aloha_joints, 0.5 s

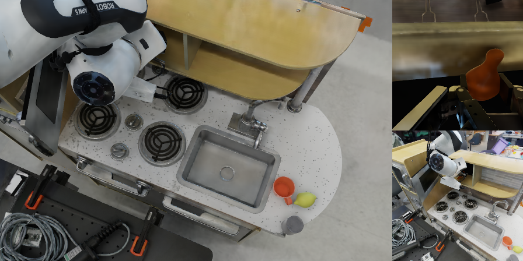R joints 18 37 -11 -103 143 166 -135, 735 78 275, 74 21 -63, -18 98 11, 42. Camera 286 -261 1081, 31 14 -94, 42 -91 0
[0.307, 0.638, -0.187, -1.796, 2.496, 2.895, -2.351, 0.48]

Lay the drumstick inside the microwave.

[0.307, 0.638, -0.187, -1.797, 2.496, 2.895, -2.351, 0.72]
